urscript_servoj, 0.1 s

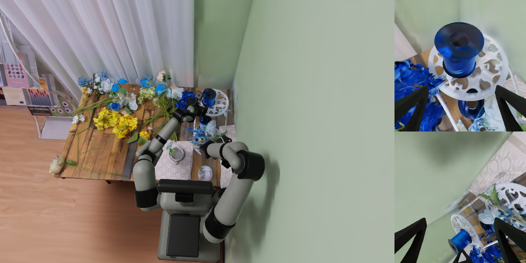R joints -140 24 -128 -125 -42 -25 -55, 313 -172 321, 56 -53 -64, -33 56 -76, 89. L joints -26 10 -30 -102 35 54 12, 599 -35 272, 72 -42 -55, -51 -86 -1, 87. Camera -160 -37 1362, 46 1 -89, 6 -100 2
servoj([-2.4417, 0.4200, -2.2337, -2.1787, -0.7351, -0.4413, -0.9519]) # right
rq_move(2) # right
servoj([-0.4610, 0.1830, -0.5155, -1.7842, 0.6097, 0.9400, 0.2168]) # left
rq_move(8) # left

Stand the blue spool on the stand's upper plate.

rq_move(0) # right
servoj([-0.4116, 0.2361, -0.4733, -1.9593, 0.6882, 1.0478, 0.2975]) # left
rq_move(5) # left
